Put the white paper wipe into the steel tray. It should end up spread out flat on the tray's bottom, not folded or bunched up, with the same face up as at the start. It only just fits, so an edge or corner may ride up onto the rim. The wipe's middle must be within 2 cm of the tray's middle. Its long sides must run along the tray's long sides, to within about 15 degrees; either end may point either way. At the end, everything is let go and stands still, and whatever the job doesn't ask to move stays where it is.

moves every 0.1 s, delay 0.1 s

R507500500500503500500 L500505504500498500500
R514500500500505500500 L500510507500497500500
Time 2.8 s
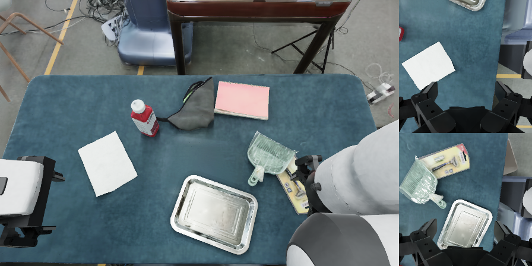C567 R551620261503600497504497400085e554532146 L426616258503600500507500400085e430533140

R533500499501512501500 L501523515500493500493
R550500497501518501500 L502537521499488500493
R567500492502523501500 L503558528498483501478
R577500487502526500500 L503573532497480501484
R570500484503524499500 L503584533496478500469
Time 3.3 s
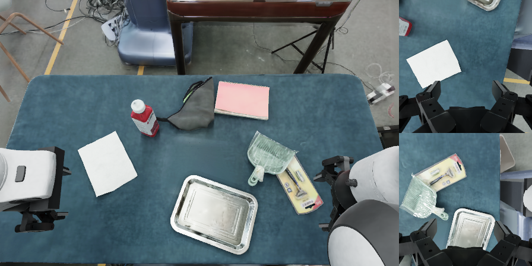C567 R565620261499600497487497401085e552532146 L426624265501600504517504402070e430530147

R560500482503522499500 L503589531495477500483
R542499485502516498500 L502585527495477500475
R529499487502512497500 L502579523496478499490
R516499491502507497500 L502566518497481499491
R508499494502504497500 L501555515498484499500
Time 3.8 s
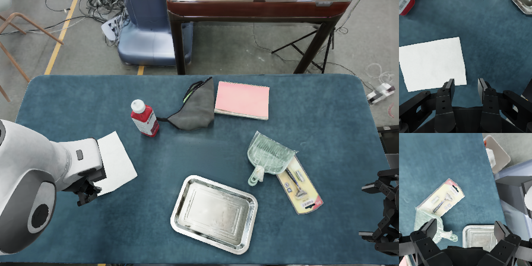C567 R584620256498600499464498407085e549532145 L427655275500600502544502410036e430525177

R504499495501502497500 L501539512498488500500
R503500496501502497500 L500527510498491500500
R503500496501501497500 L500516508499494500500
R503500496501501497500 L499508506499496500500
R502500496 L499505504
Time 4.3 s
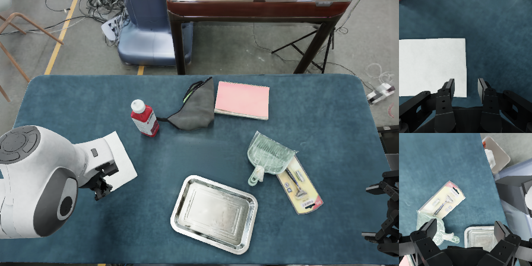C567 R585620256499600499462498407085e549532145 L428665278501600501552500415036e429525190

R500501496 L499504503
R499501497 L499504502
R499501498 L499505501
L499505501
L500504501
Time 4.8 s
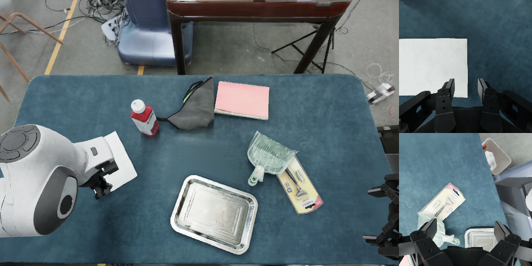C567 R585620255500600500462500408085e548533143 L427665278501600501554500416036e429526191

L500503501
L500502501
hold
hold
hold
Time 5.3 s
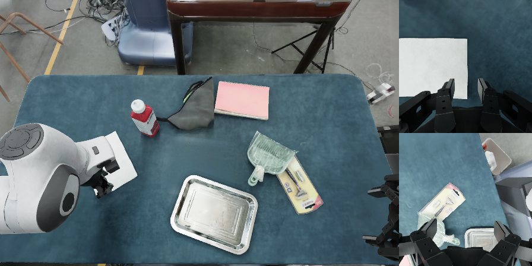C567 R585620255500600500462500408085e548534142 L428667279501600500555499416036e429526193

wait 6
L499506499
L499513499
L500531499
L500548497
L501557496
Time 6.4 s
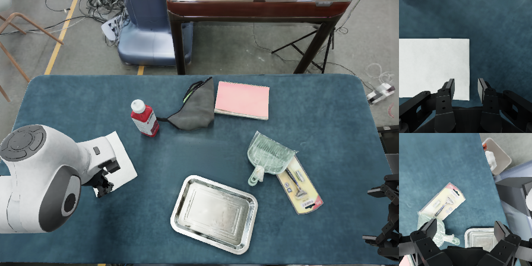C567 R585620255500600500462500408085e548534142 L427671279500600501554501416036e428527197

L501558495
L500548497
L498536499
L497523502
L497515504
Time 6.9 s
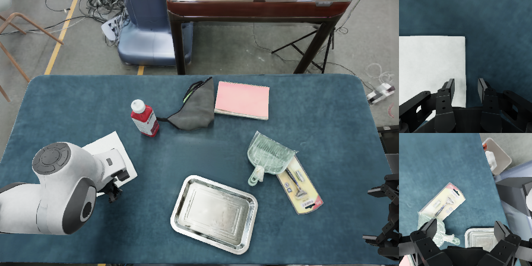C567 R585620255500600500462500408085e548533143 L428687277501600500554499416036e426532211

L498510504
L498509503
L498508502
L499509502
L499508502
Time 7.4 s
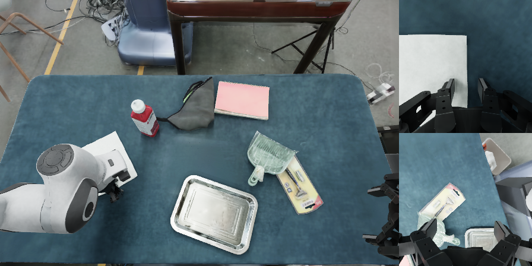C567 R585620255500600500462500408085e548533143 L428690278501600500554499416036e426534214

L499507502
L499505502500500501464
L499505502500500501464
L499505502500500501466
L501506497499500500481
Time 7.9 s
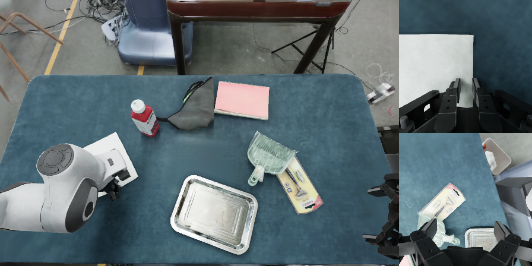C567 R585620255500600500462500408085e548533143 L427690279500600501554501416008e426534215

L500507497499500500491
L500506497499500500491
L500506497499500500491
L500506497
L500506497
L500506497
L500506497
L500506497
L500506497
L500506497
L500506497
L500506497
L500506497
L500506497
L500506497
L500506497
L500506497
L500506497
L500506497
L500506497
L500498497
L500491497
L501472497
L502454496
L507426496
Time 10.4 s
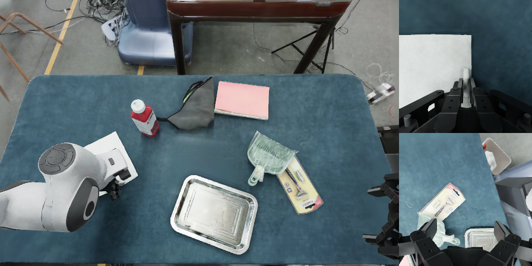C567 R585620255500600500462500408085e548533143 L427689279500600500554500416009e427533211

L512402495
L521389491501492499491
L528386487502485499491
L539395482502477499491
L548408479502472499491
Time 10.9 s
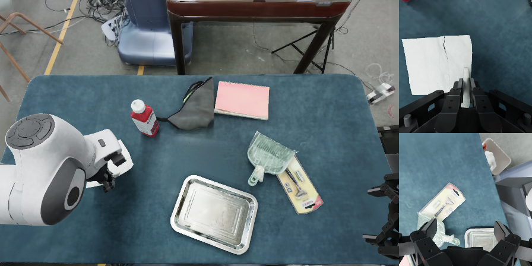C567 R585620255500600500462500408085e548533143 L434656280499600499565500424009e431526188

L559426477502469499491
L565440476501468498491
L566456476501471498491
L563467477500474498491
L554478479500480498491
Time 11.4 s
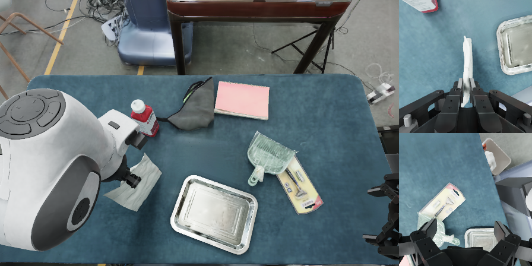C567 R585620255500600500462500408085e548533143 L454636276498600500587502452009e435525169

L546484481500485498491
L534489483499490498491
L524490485499493498491
L514492488499496498491
L508492490499498498491
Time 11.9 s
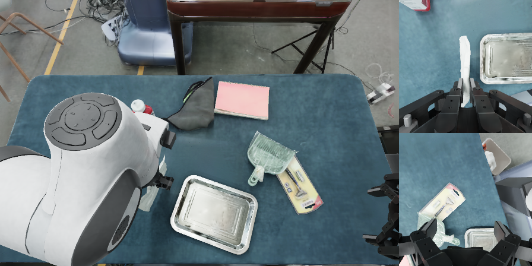C567 R585620255500600500462500408085e548533143 L470633273498600501594502467009e437525167

L505493490
L504493490
L504493490
L504493490
L503493491
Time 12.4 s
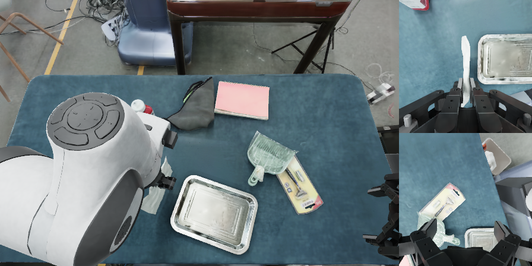C567 R585620255500600500462500408085e548533143 L471633272500600500595500468009e437525166

L501494493
L498495495
L496497497
L496500499
L496503499
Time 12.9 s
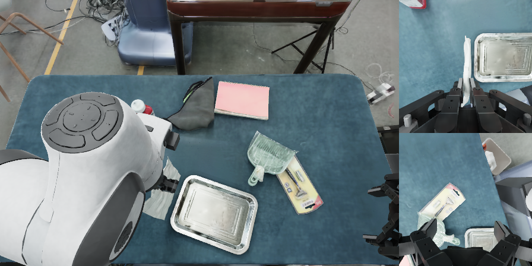C567 R585620255500600500462500408085e548533143 L472630271500600500595500469009e437526164

L496504499
L497504500
L499502501
hold
L502500502
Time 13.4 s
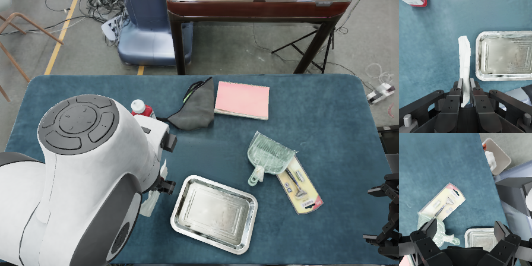C567 R585620255500600500462500408085e548533143 L471631270500600499595500468009e438526164

L502500502
hold
hold
hold
hold
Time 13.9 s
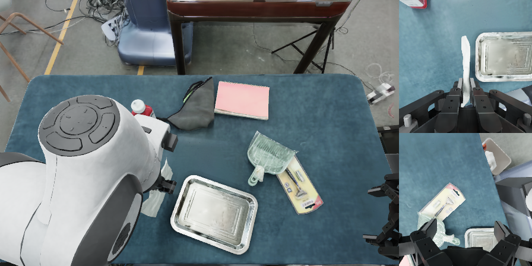C567 R585620255500600500462500408085e548533143 L471631271500600500595500468009e438526164

hold
hold
hold
L504505498
L509509497
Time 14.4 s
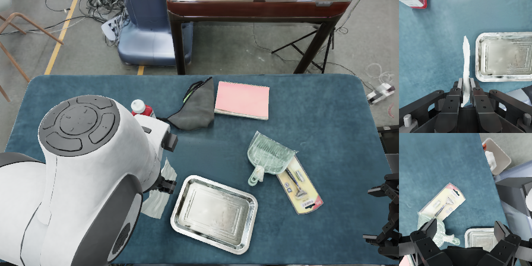C567 R585620255500600500462500408085e548533143 L471631271500600500595500468009e438526164

L521519493
L532528489
L547538484
L560546481
L568552479498497500491
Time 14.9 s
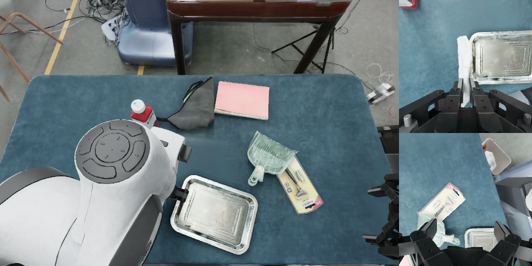C567 R585620255500600500462500408085e548533143 L481639266499600503594502466009e440526167

L572555479497497499491
L571559480497498499491
L568561482497499500491
L567563484496499500491
L568563486495499499491
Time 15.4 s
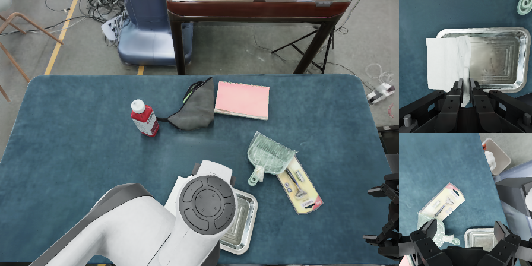C567 R585620255500600500462500408085e548533143 L503659257498600505594504467009e443527184

L565561488495498497491
L561560490495498497491
L552555493495498498491
L545551495496498500491
L540540498498498500491
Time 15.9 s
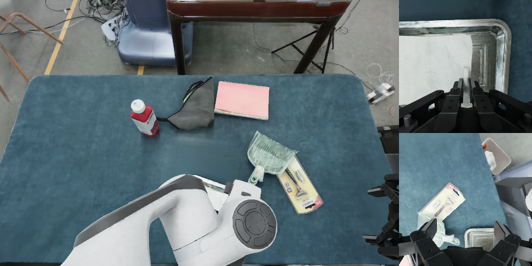C567 R585620255500600500462500408085e548533143 L522677251501600501594500467009e448534208

L537532499
L530522500
L524516502
L516512504
L510510506
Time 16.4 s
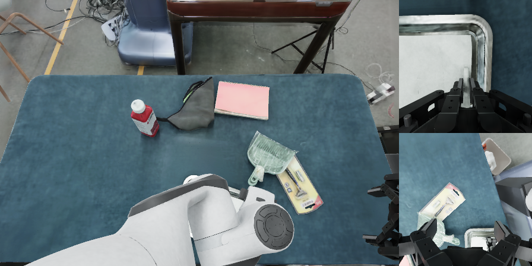C567 R585620255500600500462500408085e548533143 L531683248502600500594498467009e454539216

L506510506
L505511506
L504511505
L505511505
L505510504
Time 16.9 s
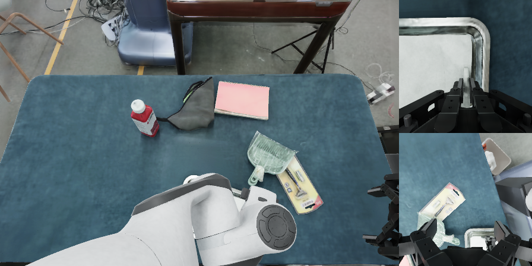C567 R585620255500600500462500408085e548533143 L532683250502600501595499468009e455540217

L504508502
L503505501
hold
L499498501
L498497501
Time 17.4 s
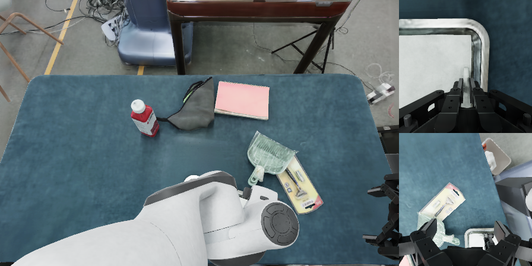C567 R585620255500600500462500408085e548533143 L533686250500600500595500469009e456542219

L498496500
L497497500
L497497500
L497497500
L497497500
L497497500
L497497500
L497496500500500500519
L497496499500500500519
L498496499500500500519
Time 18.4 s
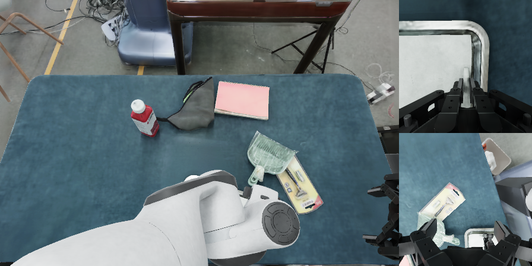C567 R585620255500600500462500408085e548533143 L533685251500600500595500469019e456542219

L498496498500500500508
L498492497
L498487496
L497474496499500500516
L495462495498500500516
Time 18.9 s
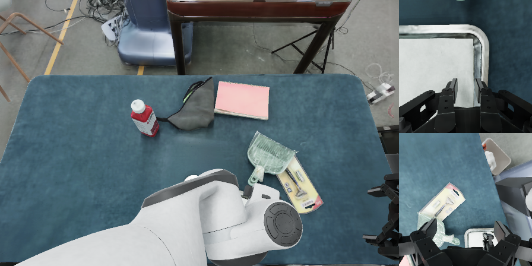C567 R585620255500600500462500408085e548533143 L533682251500600502595501469028e454540216

L490446497498501500540
L484435500498501499532
L479436502499501499540
L475442503500502499527
L478458501500502500514
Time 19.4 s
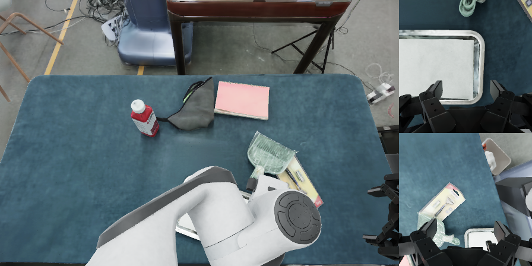C567 R585620255500600500462500408085e548533143 L531663253500600500595500470077e449532205

L482472498
L490487496
L496497494498502498500
L500502494497502498500
L502504495497502497500
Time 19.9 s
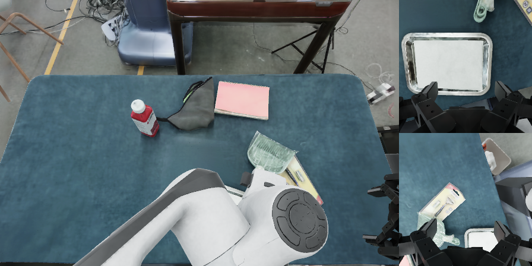C567 R585620255500600500462500408085e548533143 L525653253497600503595503470085e446528192

L503503496497502497500
L504502496497501497500
L503502498498501497500
L503501499
L502501500
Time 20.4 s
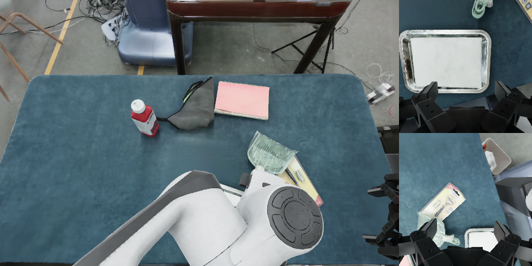C567 R585620255500600500462500408085e548533143 L525654252500600500595501469085e446528192

hold
hold
hold
hold
hold
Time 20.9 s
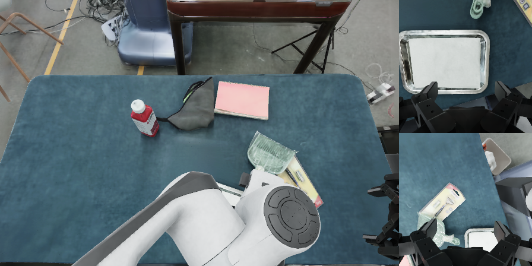C567 R585620255500600500462500408085e548533143 L526654252500600500595500469085e445528192

hold
hold
hold
hold
hold
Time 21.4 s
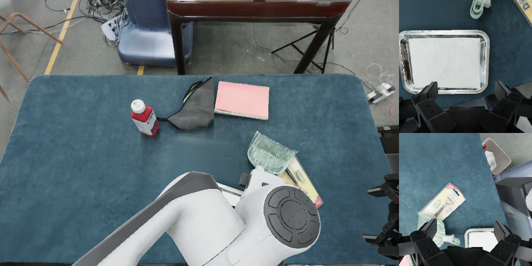C567 R585620255500600500462500408085e548533143 L526654252500600500595500469085e445528192

hold
hold
hold
hold
hold
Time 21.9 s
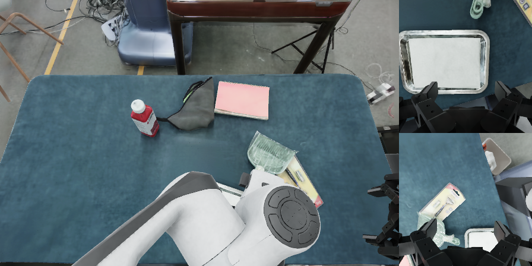C567 R585620255500600500462500408085e548533143 L526654252500600500595500469085e445528192

done
